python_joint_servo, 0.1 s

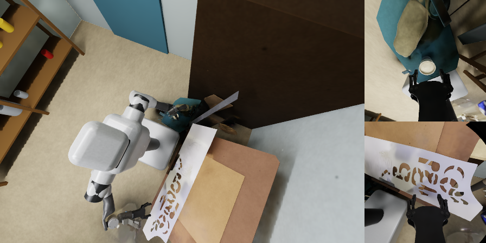R joints -30 8 51 -97 -6 7 71, 248 -434 351, 74 30 -60, 36 -93 -2, 72. L joints 33 14 -9 -84 -74 33 39, 114 366 102, 5 5 -100, 81 -58 1, 71. Camera 295 114 1492, -7 16 -99, 92 38 0
right.servo_j([-0.520, 0.144, 0.893, -1.701, -0.110, 0.128, 1.242])
right.gripper.move(0.072)
left.servo_j([0.572, 0.246, -0.159, -1.459, -1.297, 0.581, 0.687])
left.gripper.move(0.071)

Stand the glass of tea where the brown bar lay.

left.servo_j([0.583, 0.249, -0.163, -1.464, -1.296, 0.576, 0.681])
left.gripper.move(0.072)
